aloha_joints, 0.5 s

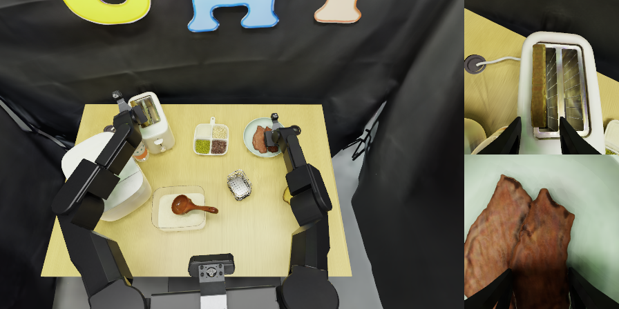R joints -54 18 39 -32 -47 6 57, 650 -253 24, 35 17 -92, 15 -98 -12, 50. L joints 71 -32 -68 66 80 50 -45, 679 307 232, 65 12 -75, 35 -92 15, 34. Camera 63 -35 1149, 42 -3 -91, -6 -100 0
[1.247, -0.561, -1.190, 1.147, 1.393, 0.879, -0.788, 0.34, -0.942, 0.307, 0.681, -0.565, -0.826, 0.097, 1.002, 0.50]

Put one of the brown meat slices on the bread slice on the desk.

[1.247, -0.561, -1.190, 1.147, 1.393, 0.879, -0.788, 0.34, -0.944, 0.308, 0.685, -0.566, -0.817, 0.093, 1.002, 0.46]
